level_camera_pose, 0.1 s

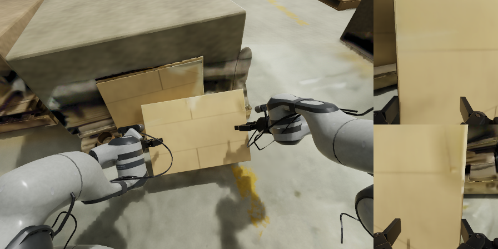R 222 747 608, -60 61 51, 79 37 49, 88. L -214 750 543, 40 62 67, 91 -37 -20, 88. Camera 1012, -6 76 65, 100 7 0
R556687402440561551579537549088 L446687386540562567591463480088

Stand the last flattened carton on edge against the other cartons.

R547685405437558552577536553088 L445685386541558571591464478088
